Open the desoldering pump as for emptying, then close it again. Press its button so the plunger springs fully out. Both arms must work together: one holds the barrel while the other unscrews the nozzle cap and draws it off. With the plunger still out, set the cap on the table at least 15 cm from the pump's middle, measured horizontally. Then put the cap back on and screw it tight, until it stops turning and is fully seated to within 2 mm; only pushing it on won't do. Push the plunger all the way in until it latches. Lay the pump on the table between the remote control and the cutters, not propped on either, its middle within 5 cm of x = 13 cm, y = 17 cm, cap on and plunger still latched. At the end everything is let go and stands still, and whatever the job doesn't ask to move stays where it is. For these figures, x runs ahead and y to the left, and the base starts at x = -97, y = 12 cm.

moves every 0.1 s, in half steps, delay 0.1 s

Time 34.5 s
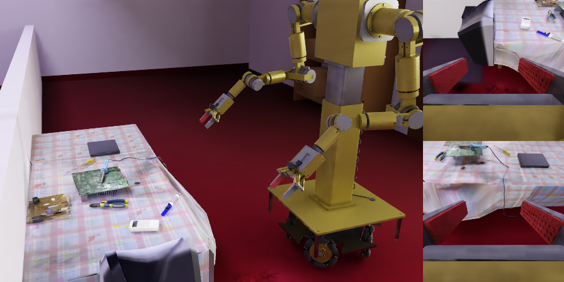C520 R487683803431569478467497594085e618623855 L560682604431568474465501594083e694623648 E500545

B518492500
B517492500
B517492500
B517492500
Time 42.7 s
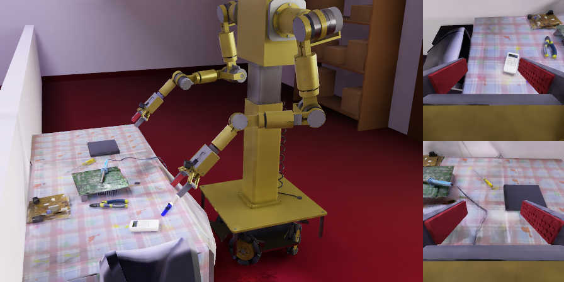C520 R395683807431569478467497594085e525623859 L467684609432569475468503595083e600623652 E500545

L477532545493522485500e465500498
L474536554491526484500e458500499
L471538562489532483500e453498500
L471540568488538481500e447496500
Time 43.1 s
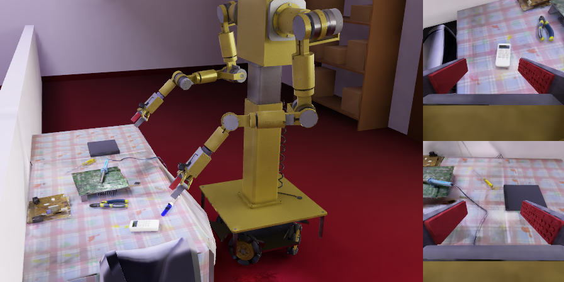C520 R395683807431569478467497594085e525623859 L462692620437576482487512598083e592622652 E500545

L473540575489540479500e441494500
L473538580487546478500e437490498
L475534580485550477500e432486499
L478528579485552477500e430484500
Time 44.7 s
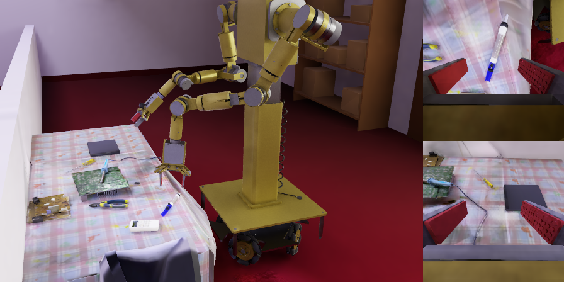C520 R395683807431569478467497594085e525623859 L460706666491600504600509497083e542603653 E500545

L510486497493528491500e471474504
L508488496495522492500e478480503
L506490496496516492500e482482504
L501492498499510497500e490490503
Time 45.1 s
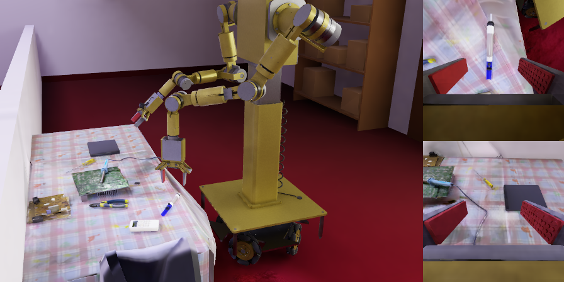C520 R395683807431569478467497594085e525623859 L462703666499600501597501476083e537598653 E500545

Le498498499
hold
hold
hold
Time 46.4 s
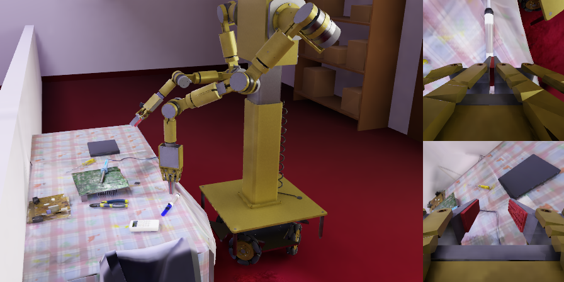C520 R395683808432570478512540591051e529623847 L460710662500600500596500473000e529590655 E500545

R500498500469530491500e501518496 L495516492
R502502501464536487500 L491522490
R499502497458542487500 L491528488e489526494
R499502497467530490500e501522492 L495522492e487504500
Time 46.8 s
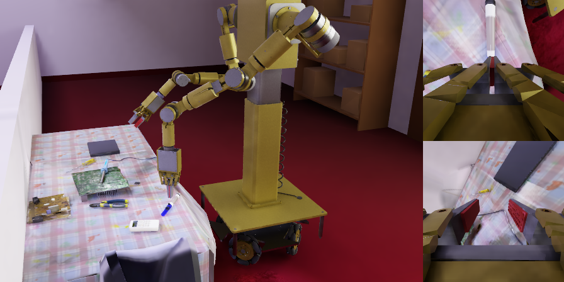C520 R395683808432570478538560570051e531626840 L459714661500600500596500472000e525588657 E500545

R499502497456542486500e498524487 L496520492
R499502502439562480500 L500526500
R499502497462540488500 L497522501e492512497
R499500496460540487500e501500475 L500514500e489490502
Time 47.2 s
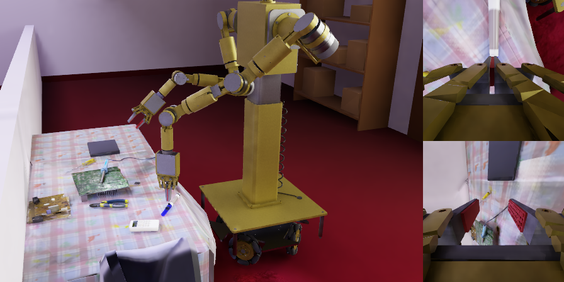C520 R395683808432569477563572529051e531630831 L458718661499600501596501472000e524592657 E500545

R500500500437562479500e500506470 L498512493
R499500502431568479500 L500516500
R498502499431568479500 L500518500e493508502
R501500498432568477500e497516508 L501510498
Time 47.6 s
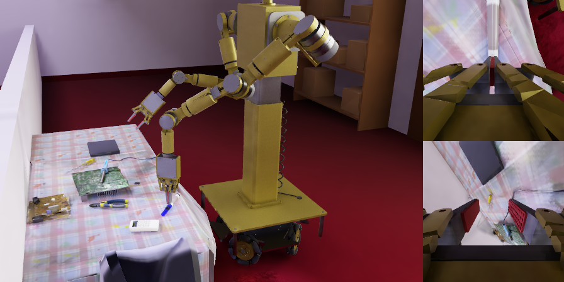C520 R395683808432569477572560466051e531631825 L457721660499600500596501472000e524593657 E500545

R499500497432568477500e498518512
R497502501447554483500 L498492499
R499502502460540487500 L500482500
R501500498466536490500e501502509 L500482500
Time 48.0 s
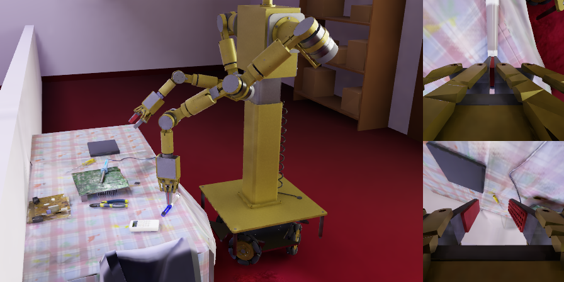C520 R394682808431569477550522417051e531632825 L457720660500600500596500472000e524594656 E500545

R500502500470532489500e502504513 L506488496
R500502500485514495500 L500492500
R500500500471528492500 L502498505510502502529
R500500500452548485500 L506500513521504501529
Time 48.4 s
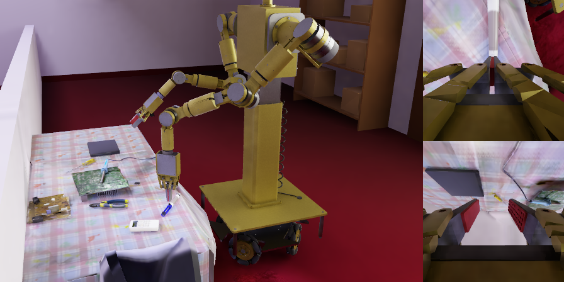C520 R395683808431569477532500405051e531632826 L458717661499600502596501472002e528600649 E500545

R501500498456542486500e500502506 L506502506521502501525
R500500500462538488500e500504513 L504500506516500502507
R500502500462538488500 L505500508516500502500
R500502500465534490500 L505500508516500502500e504498476
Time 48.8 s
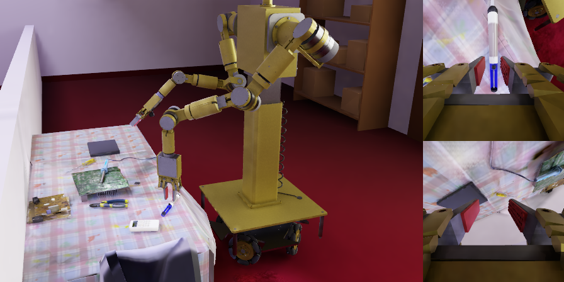C520 R395683808431569477498467406051e531632825 L459717663498599516595506470028e531602644 E500545

R500502500470530489500e499502508 L504500506515500501500e501494479
R500500500474528490500e498504512 L504502501511500500500
R500498500475526493500 L502500505511500500500
R500500500475522493500 L502498507510500502500
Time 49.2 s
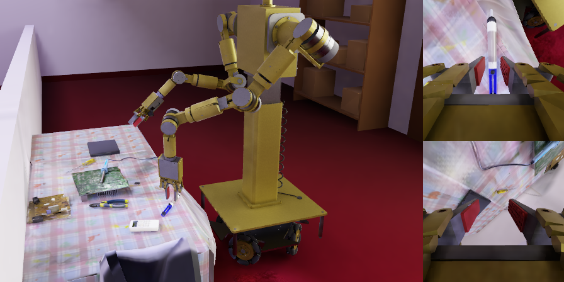C520 R395682808431569478474447419051e531632825 L460718665498597526595510470028e532602640 E500545

R500502500477520492500e497502508 L502500505510500502500
R500500500481520493500e500504513 L503502503508500501500
R500500500483518494500 L503500503508500501500
R500502500487512495500 L503500503506500500500
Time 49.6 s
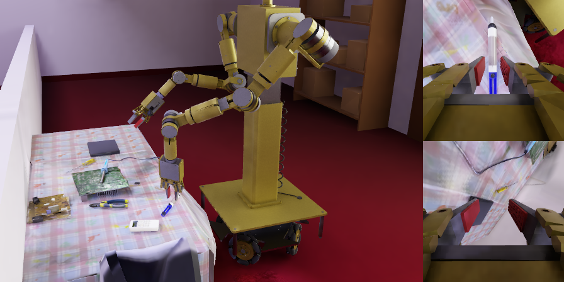C520 R395683808431569478459437434051e531632826 L461717667497594533595513471028e532601639 E500545

R498500499494506498500e501508528 L501500503506500500500
Re500514547 L501500504508500501500
L501500503506500500500
L501500504506500500500
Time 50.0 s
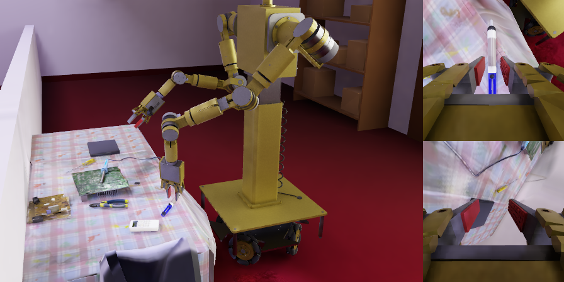C520 R394682807431569477455435439051e530634830 L461717666497593537595515471028e531600639 E500545

Re500510540 L502500505508500501500
Re497514561 L502500505508500501500
L501500504508500501500e485488501
L501498504509500499500e491494497
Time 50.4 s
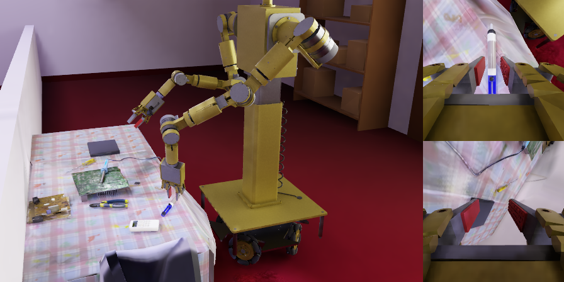C520 R394682808431569478455435439051e529635836 L462717667496590543594517472028e529597640 E500545

Re493520555
Re494510557 L498504499
Re500496530
R503496499e503494516
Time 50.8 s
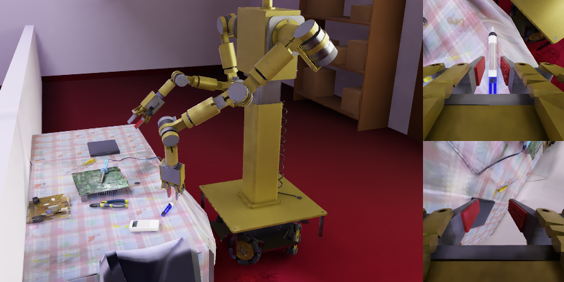C520 R394683808431569478455435438051e528638840 L461717668497589545594518472028e527597640 E500545

R503496499e503494516
Re501494515
Re502492511
Re504492508
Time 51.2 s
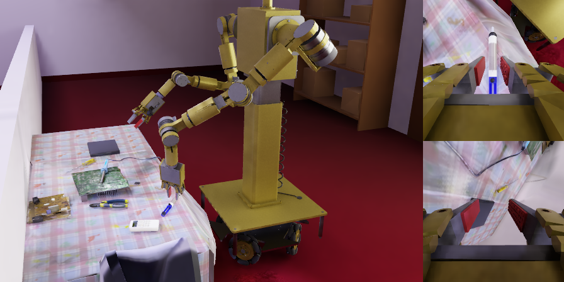C520 R394683807431569477455435439051e528638841 L461717668497589545594518472028e527597640 E500545

Re505492504
Re503492503
Re503492503
L500512506
L500522511
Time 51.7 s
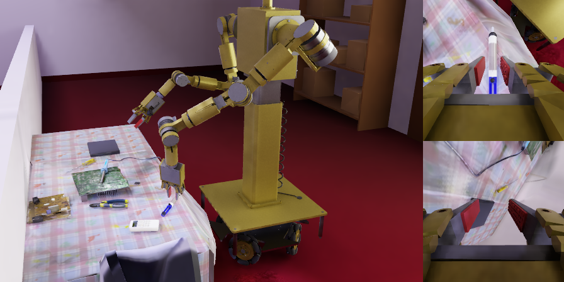C520 R394682807431569478455435439051e528639841 L461717668496589545594518472028e527597640 E500545

L500526513
L497520508
Re498510499 L499518508
R500494500e500504500 L500522511
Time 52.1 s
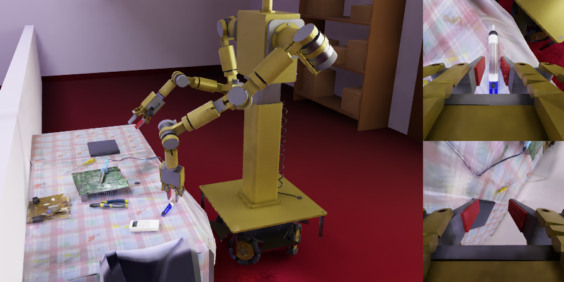C520 R395684808431569478455435439051e527642841 L461721670496589545594518472028e527601641 E500545

R500494500 L501520509
Re500508500 L498516506
R500494500 L499506504500500500472
R502494501 L499502502500500500472
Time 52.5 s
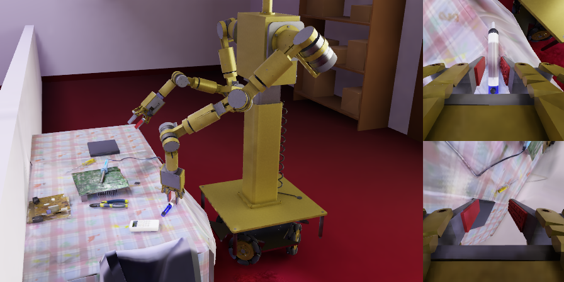C520 R395683808431569478455435439051e527644841 L461724672496589545594518472023e527603642 E500545

R500494500 L500500500500500500483
L500500500500500500483
L500502500500500500483
L500490500
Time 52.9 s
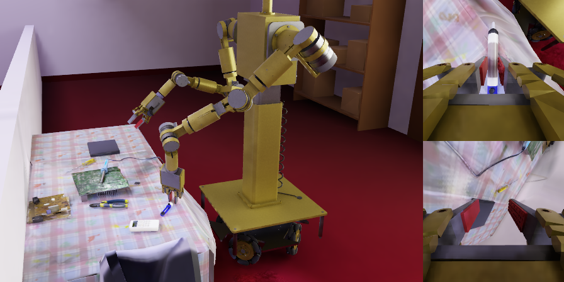C520 R395683808431569478455435439051e527644841 L461724672496589545594519472018e527603642 E500545

L500476500502500501490
L500468500504498501490
L500470500
R502504501 L500470500510496502490
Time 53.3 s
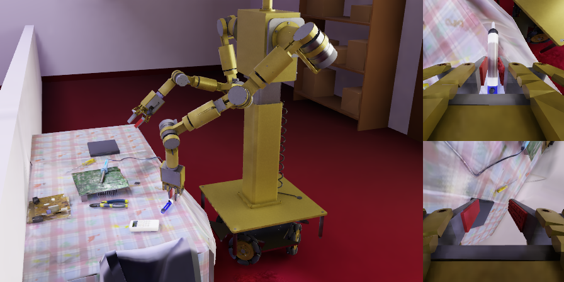C520 R394682807431569478455435439051e527640841 L461720672496588546594519473018e528601641 E500545

R502508501e502512501 L500470500516494504490e555560443
R500510500e502516501 L501476496514494503490e558568445
R498512499 L510488495520496503490
R500506500 L501478498528490506490
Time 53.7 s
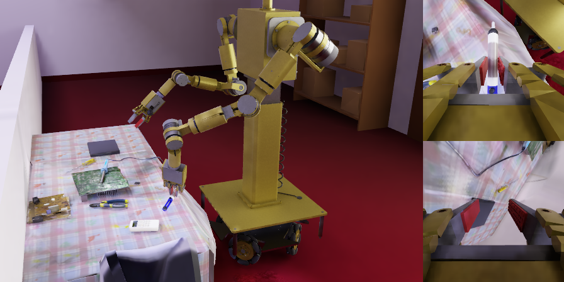C520 R395682807431569478455435438051e528640841 L462715672492583555595523479018e535606633 E500545

L495470502531486507490e506498479
L499474504532486505490e512520474
L496472499532486505490
L497478497531488507490
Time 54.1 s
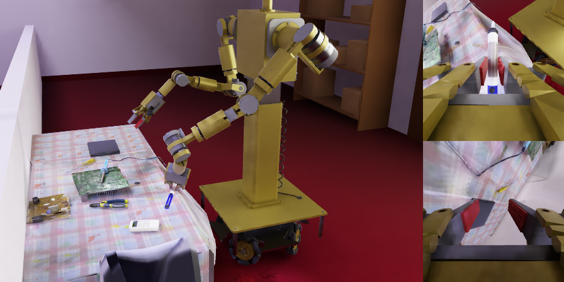C520 R395683807431569478455435439051e527642841 L461708673483567572595531494018e536606630 E500545

L499478497532488505490
R500494500 L499478497531488507490
R500490500 L499478497531486507490
R500488500 L499478497531486507490
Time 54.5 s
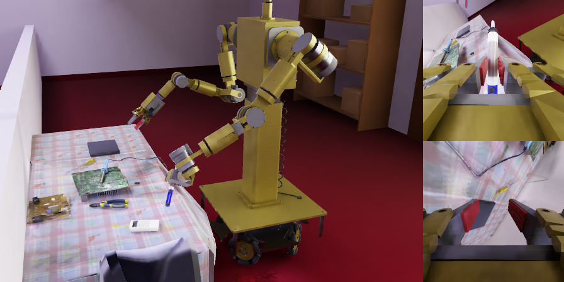C520 R394685807431569478455435439051e525650840 L461702673473547584593536510018e541617625 E500545

R500486500 L498478499531488507490
R502486501 L499478497531488507490
R502486501 L499490497518492504490
R502486501
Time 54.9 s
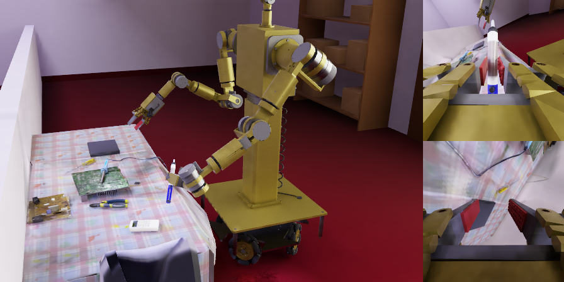C520 R394685807431569478455435439051e521658839 L460696673463526589589537526018e545627623 E500545

R502484501
R502484501
R502488501
R500494500 Le492492497
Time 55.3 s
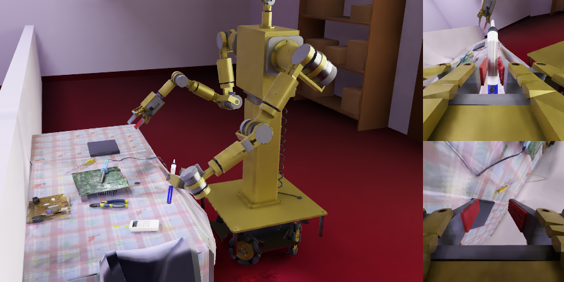C520 R394683807431569478455435439051e521658839 L460696673463525589589537527018e547630623 E500545

Le492492499
hold
hold
hold
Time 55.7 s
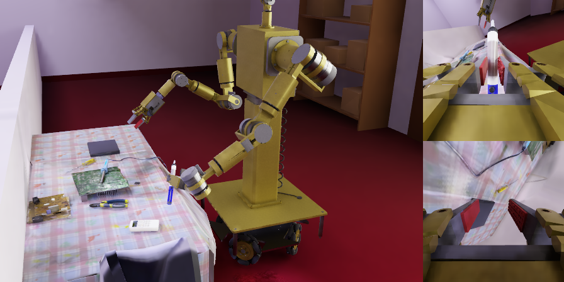C520 R394683807431569478455435439051e520658839 L461697673462526589589536527018e546629623 E500545

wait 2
L496502511e497500508
L485508541e499516527
L465512577498498499490e506536553
L451510597498494499490e512550577
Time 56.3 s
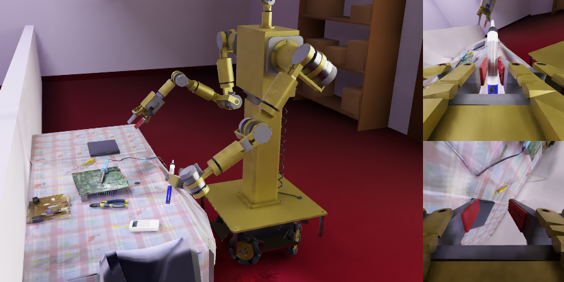C520 R394683807431569478455435439051e520658839 L458698678462526589589536527018e547631627 E500545

L443502598500490500490e516554589
L437494585502484501490e519550592
L440488565503480503490e523542587
L453486540504480501490e522530572
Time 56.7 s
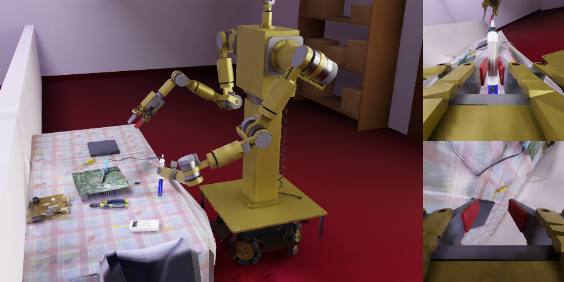C520 R394683807431569478455435439051e520658839 L445698696454527585586536536018e550641643 E500545

L472490519502486501490e516518544
L488496508e506506517
hold
hold
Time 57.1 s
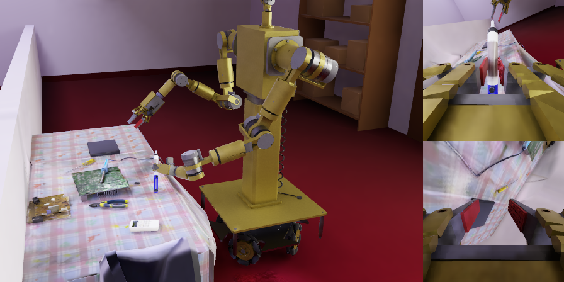C520 R394683807431569478455435439051e520658839 L440697700447525581583536543018e553645652 E500545

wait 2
R501504481496498499500e498500499
R503508429489490494500e484498496
R511512366479482488500e463496491
R525510315469474480500e448490485
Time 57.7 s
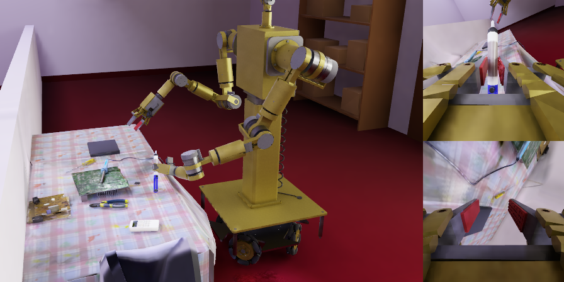C520 R395684797435570470456433440051e517658838 L440697700447525581583536543018e552645652 E500545

R547508283467468473500e433484480
R569502276467468467500e425480477
R593498287471466462500e422474476
R607494311479466458500e422468476
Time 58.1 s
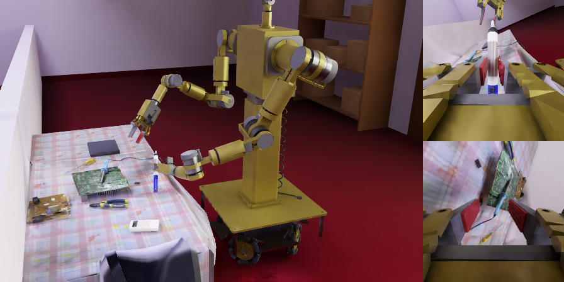C520 R408685751461570440453429447051e504654834 L440697700447525581583536543018e552645652 E500545

R612492345485470458500e425466477
R608492380490476462500e437466481
R593494415497482467500e449470483
R570496447501486475500e460474487
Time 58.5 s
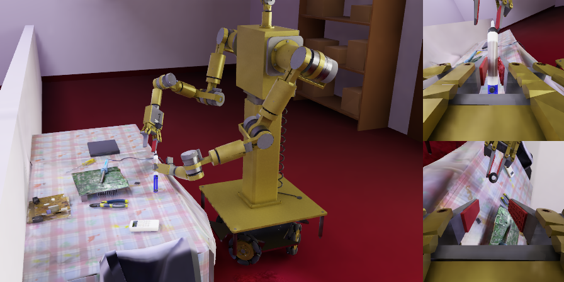C520 R432684720496570429444440444051e490648829 L440697700447525581583536543018e552645652 E500545

R540496472499492485500e477484494
R512498490e492496499
hold
hold
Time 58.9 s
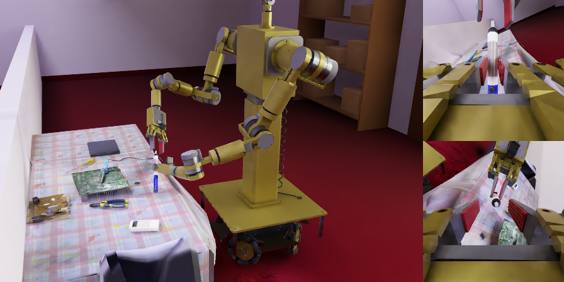C520 R439684715507570429441445441051e485644828 L440697700447525581583536543018e552645652 E500545

hold
hold
R499504497500500500487
R499506496500500500487
R498506493500500500490
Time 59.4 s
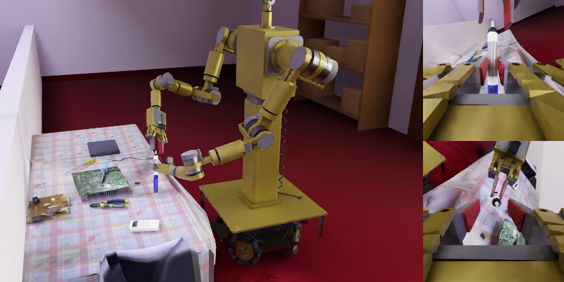C520 R439684715507570429441445441042e485644828 L440697700447525581583536543018e552645652 E500545

R498506493e480494520
R500504494e476494525
R498508499
R497506497
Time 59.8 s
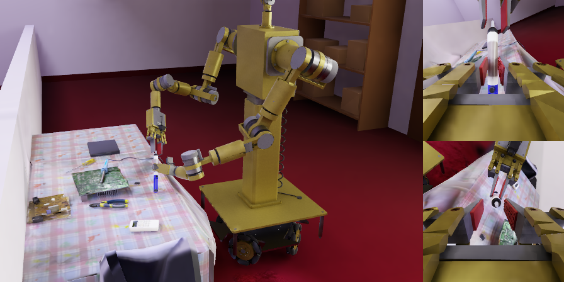C520 R439685713507570429441445441036e482643830 L440697700447525581583536543018e552645652 E500545

R497504497
R499502496e489496513
R499502496e486496516
R498506499
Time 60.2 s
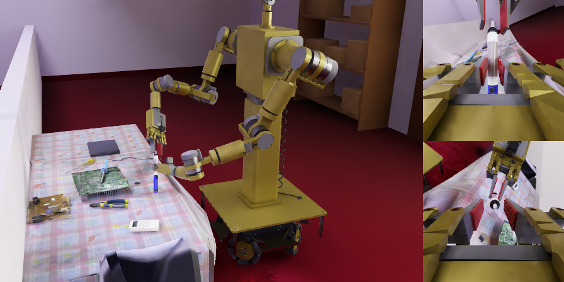C520 R439686712507570429441445441036e481643831 L440697700447525581583536543018e552645652 E500545

R499504497499502502500
R499504497
R501506498e488494509
R499504496e484492509
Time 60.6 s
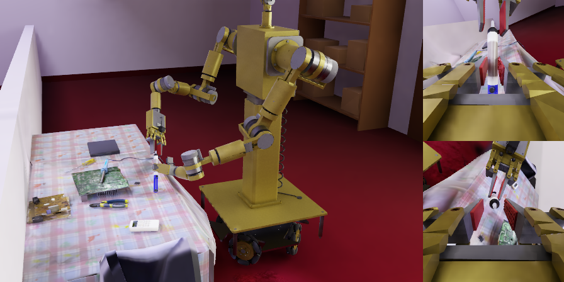C520 R439686711506569428441445441036e480642832 L440697700447525581583536543018e552645652 E500545

R499504497
R499504497
hold
hold
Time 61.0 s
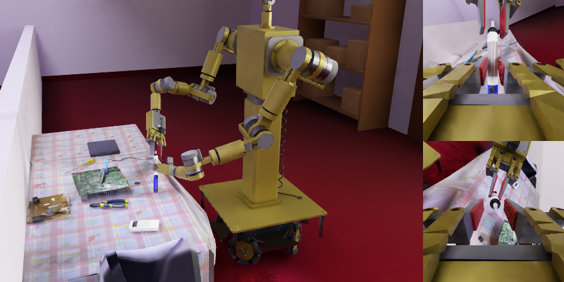C520 R439687711506570429441445441036e479642833 L440697700447525581583536543018e552645652 E500545

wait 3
R500498496
R498496493
R500498496500500500464
R500500500500500500464
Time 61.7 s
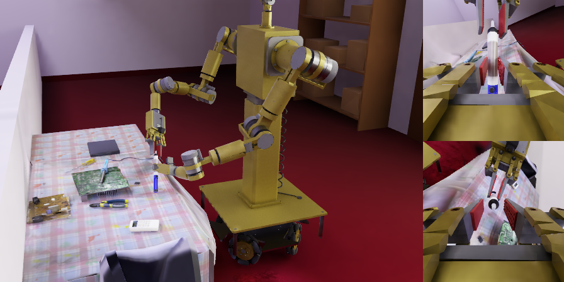C520 R438687710506570429441445441031e478641832 L440697700447525581583536543018e552645652 E500545

R500502500502500501475
R500502500500500500482
R500500500500500500482
R500502500500500500482
